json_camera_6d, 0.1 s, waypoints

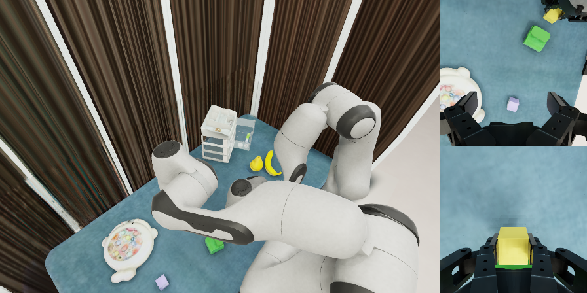R 51 370 1025, -6 70 71, 44 66 -61, 31. L -133 236 809, 0 70 71, 82 41 -40, 85. Camera 1056, 0 -70 -72
{"right": {"position": [0.051, 0.370, 1.025], "rotation": [0.897, -0.270, 0.351, 0.438, 0.657, -0.614], "gripper": 0.031}, "left": {"position": [-0.133, 0.236, 0.809], "rotation": [0.575, -0.582, 0.575, 0.818, 0.410, -0.403], "gripper": 0.085}}

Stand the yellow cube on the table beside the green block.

{"right": {"position": [0.040, 0.391, 1.040], "rotation": [0.889, -0.270, 0.370, 0.452, 0.646, -0.615], "gripper": 0.000}, "left": {"position": [-0.132, 0.236, 0.809], "rotation": [0.573, -0.583, 0.576, 0.820, 0.412, -0.398], "gripper": 0.085}}
